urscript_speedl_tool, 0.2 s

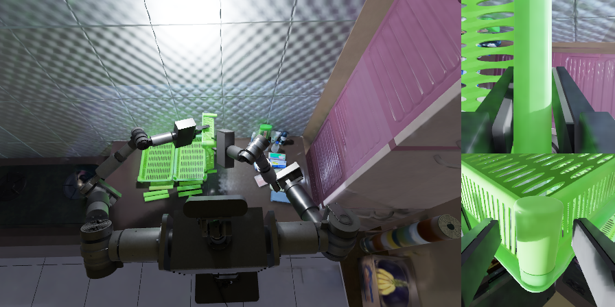R -77 1014 579, -46 67 58, -1 65 -76, 40. L -117 1019 668, 86 27 44, 26 -96 8, 15. Camera 1419, 0 89 46, 100 0 0

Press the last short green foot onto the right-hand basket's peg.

speedl(in_tool([0.076, 0.002, -0.171, -0.03, 0.00, 0.00]), a=5) # right
rq_move(128) # right
speedl(in_tool([0.000, 0.000, 0.000, 0.00, 0.00, 0.00]), a=5) # left
rq_move(255) # left
